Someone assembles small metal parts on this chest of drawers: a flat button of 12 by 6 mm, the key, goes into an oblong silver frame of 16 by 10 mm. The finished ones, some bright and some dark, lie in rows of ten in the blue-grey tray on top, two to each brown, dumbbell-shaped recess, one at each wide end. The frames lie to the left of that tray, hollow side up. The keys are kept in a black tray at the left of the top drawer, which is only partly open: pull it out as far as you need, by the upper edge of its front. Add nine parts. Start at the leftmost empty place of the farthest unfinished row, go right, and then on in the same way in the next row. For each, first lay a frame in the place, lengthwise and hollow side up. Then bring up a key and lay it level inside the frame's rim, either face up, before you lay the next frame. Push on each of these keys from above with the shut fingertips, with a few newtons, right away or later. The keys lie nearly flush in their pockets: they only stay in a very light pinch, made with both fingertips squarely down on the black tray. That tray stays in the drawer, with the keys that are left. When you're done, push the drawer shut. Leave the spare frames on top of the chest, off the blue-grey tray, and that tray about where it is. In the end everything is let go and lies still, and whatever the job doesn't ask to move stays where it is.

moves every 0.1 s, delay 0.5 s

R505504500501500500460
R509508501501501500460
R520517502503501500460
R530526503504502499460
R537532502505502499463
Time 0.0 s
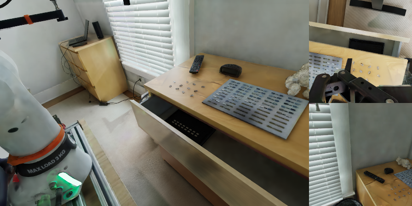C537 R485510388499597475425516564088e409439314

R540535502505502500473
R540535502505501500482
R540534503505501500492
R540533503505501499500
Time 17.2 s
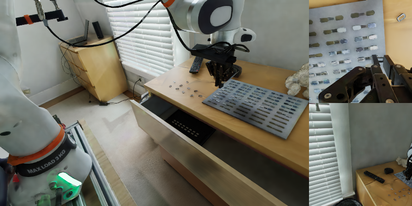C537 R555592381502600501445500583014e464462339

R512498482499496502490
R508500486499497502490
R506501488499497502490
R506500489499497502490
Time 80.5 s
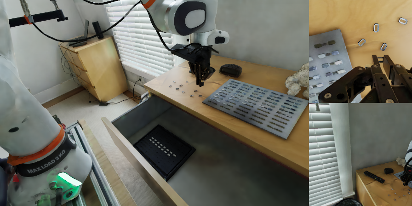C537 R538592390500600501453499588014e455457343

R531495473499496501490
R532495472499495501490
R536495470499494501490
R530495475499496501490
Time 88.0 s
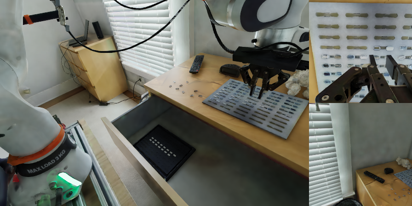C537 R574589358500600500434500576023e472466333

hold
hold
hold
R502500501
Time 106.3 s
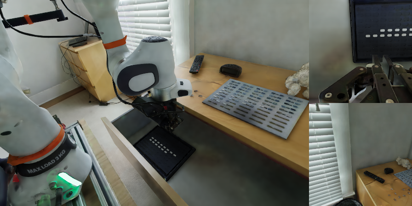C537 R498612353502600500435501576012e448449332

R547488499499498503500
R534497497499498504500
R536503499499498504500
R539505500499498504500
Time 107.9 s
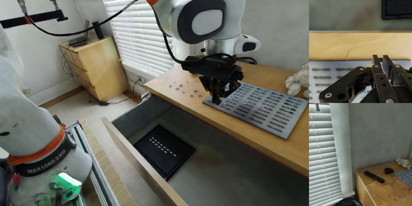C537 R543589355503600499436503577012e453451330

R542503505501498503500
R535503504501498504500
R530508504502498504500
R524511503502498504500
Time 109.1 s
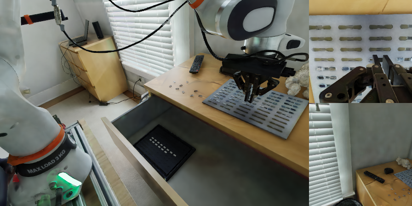C537 R570593357503600498436503577012e470465335

R503506501502498503500
R502504501502498503500
R501501501503498503500
R500500500503498503500
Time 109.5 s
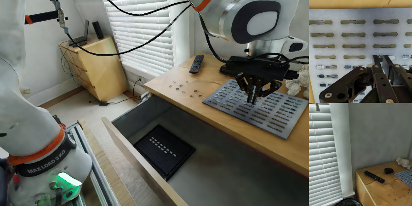C537 R572596357503600498436503577012e472468336

R499499500503498503500
R499499500502498503500
R500499500502499502500
hold
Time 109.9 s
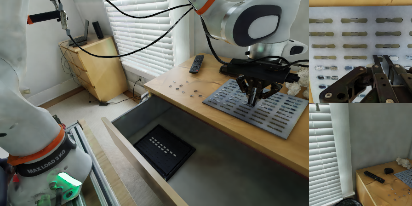C537 R573598357502600498436503577012e474469336

hold
hold
hold
hold
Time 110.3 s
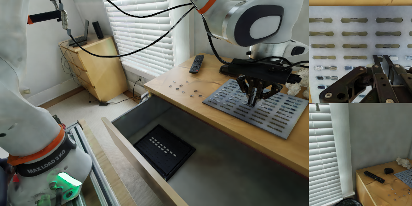C537 R573597357501600499435501576012e474469336

hold
hold
hold
R500501500
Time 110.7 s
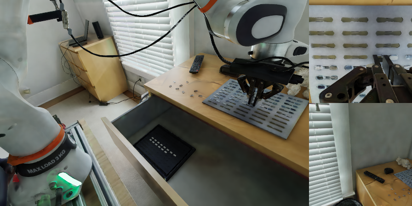C537 R573598357500600500435500576012e474470335

R500503500
R500504500
R500506500
R501505500
R501503500
R502502501
R502501501
R502500501
R502500501
R502501501
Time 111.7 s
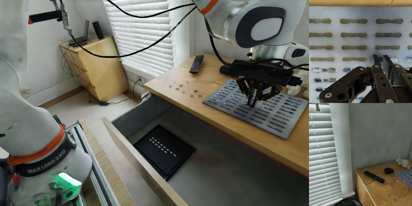C537 R573599357499600500435499576012e475470335

R502501501
R502501501
R502501501
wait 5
R500500500500500500506
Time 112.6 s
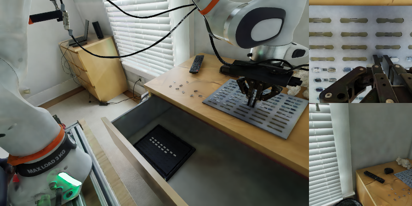C537 R573599357500600500435500576012e475470335

R500500500500500500506
R500500500500500500505
hold
R500497500
R500495500
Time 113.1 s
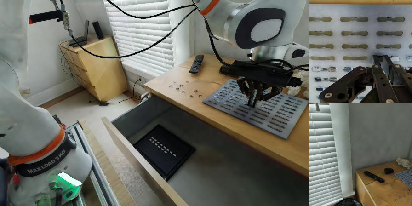C537 R573599357500600500435500576013e475471335

R500495500500500500481
R499495500500500501481
R498496499500500501485
R498497499500500501495
R497497499
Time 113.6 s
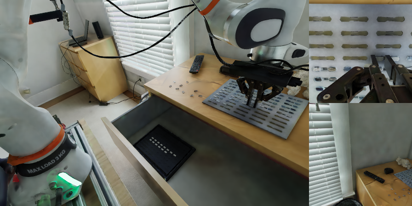C537 R574599357500600500435500576018e475471335

R497497499
R497497499
R497497499
R497497499
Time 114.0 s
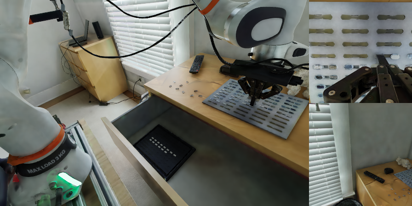C537 R574599358501600500435500576000e475471335

R497497499
R497497499
R497500498
R497503498
R497507498
R497510498
R497510498
R497510498
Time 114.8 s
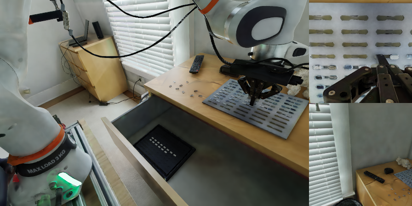C537 R574598358500600500435500576000e475470335

R498509498
R499508498
R499508498
R499508498
R499507498
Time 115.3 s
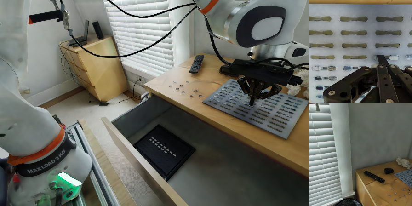C537 R573598357499600500435499576000e475470335

R501505499
R502503500
R502503500
R501503500
R501503500
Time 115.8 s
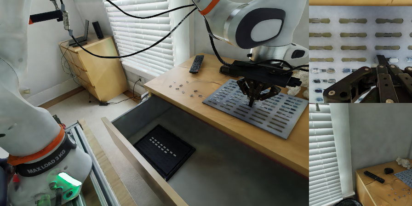C537 R572600357499600500435499576000e475471335

R500503500
R500503500
R500497500
R500492500
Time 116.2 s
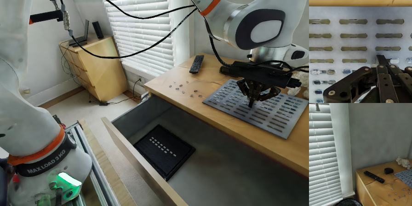C537 R573600357499600500435499576000e475471335

R498479501
R496467503
R484467511500495500500
R469470518499491500500
R460478520499489501500
R454484522498487501527
R453489522498486500527
R454491521498486499524
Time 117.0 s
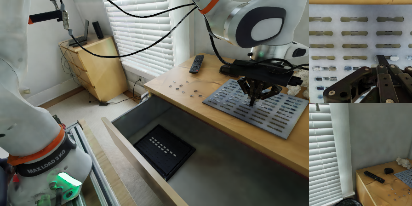C537 R574596358501600501435500576000e474469335

R454492521498486499514
R454491521498485499505
R456491521498485499500
R456490521498485498500
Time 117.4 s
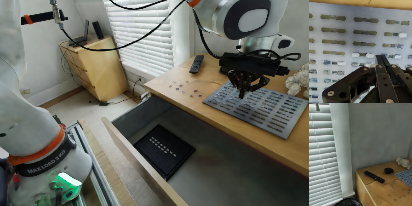C537 R563594366499600502427498569013e469464336

R459490520498486498500
R463490517499488498500
R472490511499490498500
R479494506499491498500
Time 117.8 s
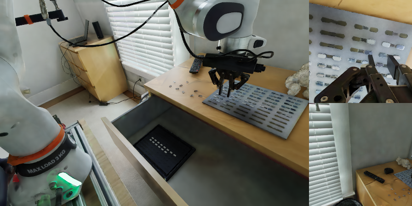C537 R551595374498600501419498559027e464460337

R484497503498491498500
R487500503498492498500
R489500503499492498500
R491499504499493498500
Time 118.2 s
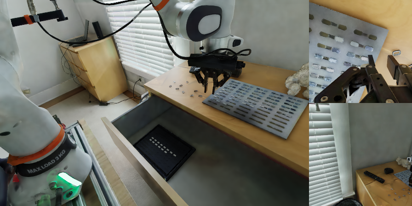C537 R541595381498600501414498550027e460457338

R494497502499494498500
R497498501499495498500
R499500500499495498500
R500502499498495498500
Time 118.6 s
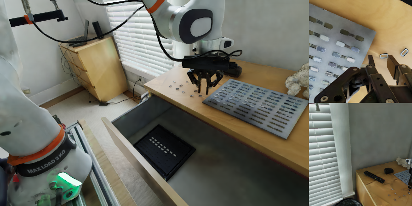C537 R536597384498600501410498544027e458456338

R500503499498495499500
R501502500498496499500
R502500501499497499500
R503498501499498498500
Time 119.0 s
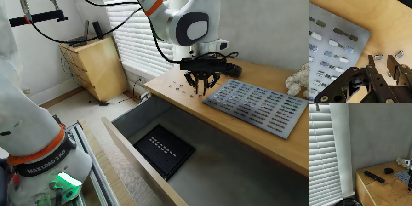C537 R534598384498600501409498540027e458457339

R503497501499498498500
R503497501
R502497501
R502497501
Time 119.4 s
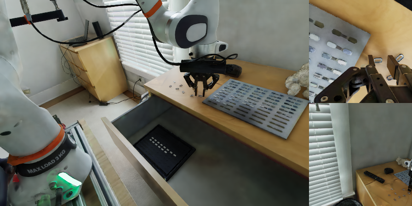C537 R533600384498600501408498539027e458457339

R501497501
R501497500
R502497499
R502497499
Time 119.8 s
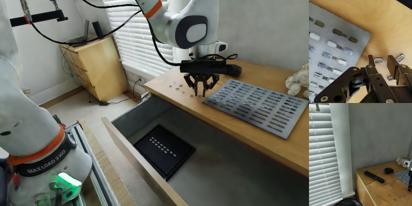C537 R534600384499600501407499538027e459457339

R502497499
R501497500
R500498500
hold
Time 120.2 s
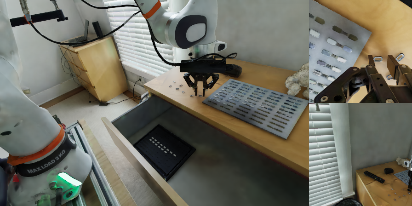C537 R533600384500600500407500536027e458457339

hold
hold
hold
R499502500
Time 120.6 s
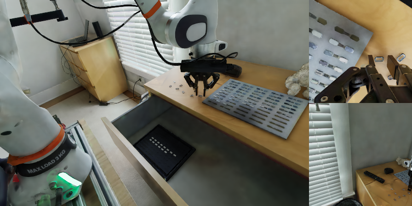C537 R534599384500600500407500536027e458457339

R499504500
R499506500
R499507500
R499508500
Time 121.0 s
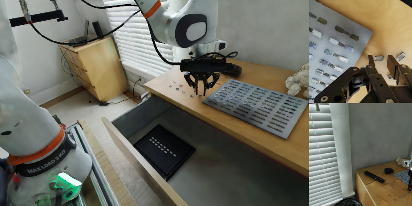C537 R534599384500600500407500537027e458457339

R499509500
R499509500
R500509500
R500509500
R500508500
R500508500
R501507500
R501506501
R502505501
R502503501
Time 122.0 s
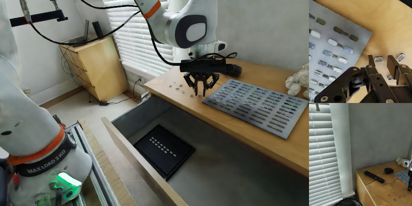C537 R534600384500600500407500537027e458457340

R502501501
R501501501500500500480
R500501500500500500480
R500501500500500500483
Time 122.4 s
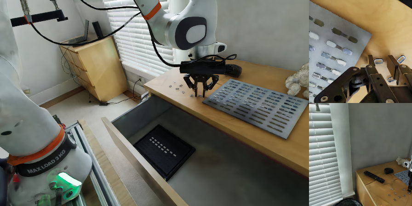C537 R533601384500600500407500537027e459457340

R499501500500500500493
R499501500500500500493
R499501500500500500493
hold
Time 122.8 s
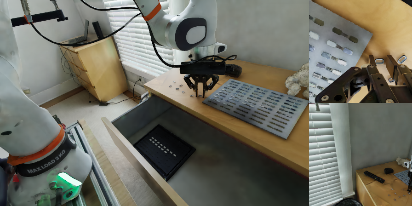C537 R534601384500600500407500537014e459458340

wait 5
R499495500
R499488500
R501474499
R503459497
R514460488500504501490
R524465477500508502490
R531474469499511502490
R536484466500512503490
R536490468500512503490
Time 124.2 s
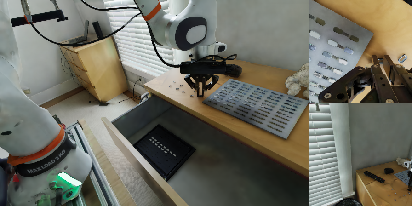C537 R535600385501600500407501537014e459457339

R537495471501512504490
R528497481501510504490
R529498483501510504490
R531498482501510504490
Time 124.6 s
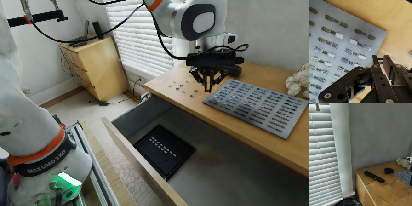C537 R542593379503600500410503543014e458456337

R535497479501512504490
R529496482501509504490
R531496481502510503490
R532496481502510503490
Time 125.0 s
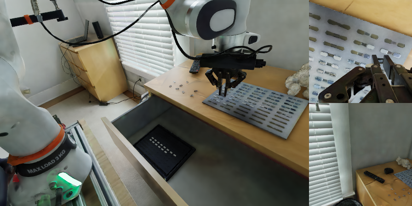C537 R552592369503600499415503553014e462458335

R533496480502511504490
R527496483502509504490
R524499487502508504490
R520501490502508504490
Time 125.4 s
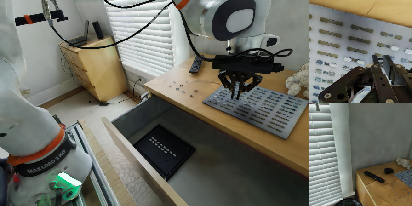C537 R562593362503600498421503561014e467462334

R517501493502507503490
R514501494502507503490
R512499495502506503490
R508497497503504504490
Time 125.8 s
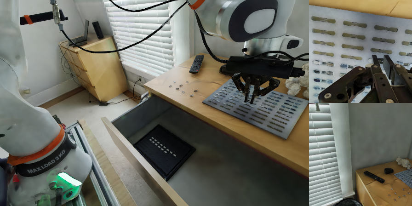C537 R570594356503600498426503568014e471465333

R505498499503504504490
R503499500503504504490
R501501501502504503490
R501502501502504503490
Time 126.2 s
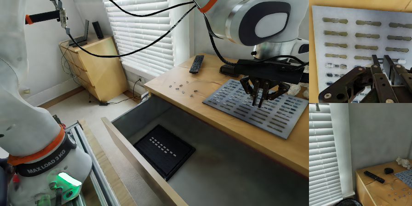C537 R575596352503600498431504572014e474469333

R501500502502503503490
R501498502502502503490
R502495502503501502490
R501493502503501502490
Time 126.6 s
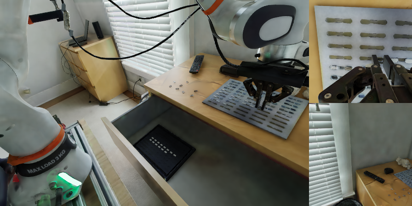C537 R577598351502600498433503574014e476471333

R501492502503501502490
R501492502503501502490
R500493501502501502490
R499495500
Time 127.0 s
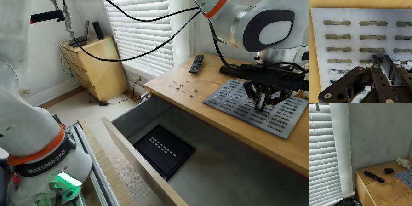C537 R577600351502600498434503575014e477472333

R498497500
R498498500
R498499501
hold
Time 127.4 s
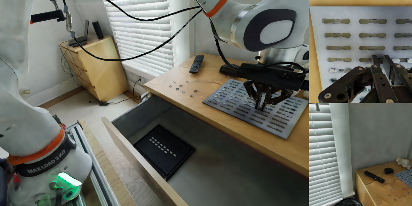C537 R577599352501600499436502576014e477472333

hold
hold
hold
hold
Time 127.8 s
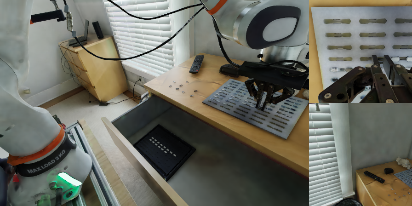C537 R577598351500600500436500577014e477472333

hold
R499501499
R499503499
R499504499
R499506500
R499506500
R499506500
R499506499
R499506499
R499505499
R500504499
R501502500
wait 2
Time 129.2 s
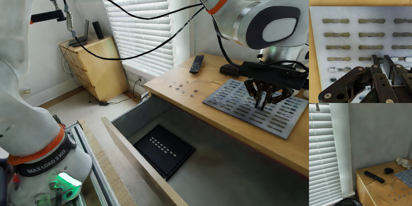C537 R577599352499600500435500576014e477472333

R502499500
hold
hold
hold
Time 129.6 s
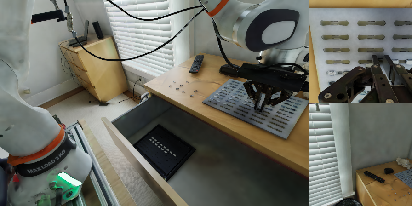C537 R577600352499600500435499576014e477472333

hold
hold
hold
hold
